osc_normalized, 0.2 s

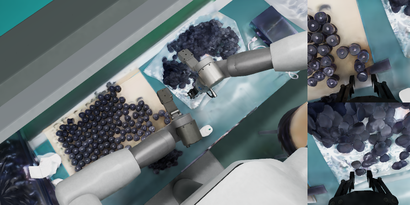R 298 -253 14, 1 -1 -100, -13 -99 0, 26. L 263 -96 33, 21 -5 -98, -27 -96 0, 35. Camera 193 45 1054, 17 -14 -98, -64 -77 0

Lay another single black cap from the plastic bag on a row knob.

[0.000, -0.001, -0.013, 0.000, 0.000, 0.000, 0.28, 0.006, -0.001, -0.037, 0.000, 0.000, 0.000, 0.08]
